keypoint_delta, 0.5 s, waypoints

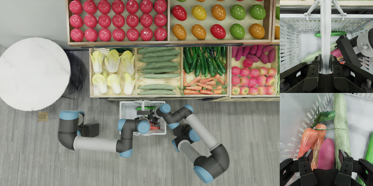R 93 1465 -33, -33 89 -32, -43 16 89, 55. L 22 1256 -17, 0 98 18, 100 0 1, 17. Camera 1651, 0 99 14, 100 0 0

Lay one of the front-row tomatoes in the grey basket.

R538388534493506509514508526 L500500500482500500517500500
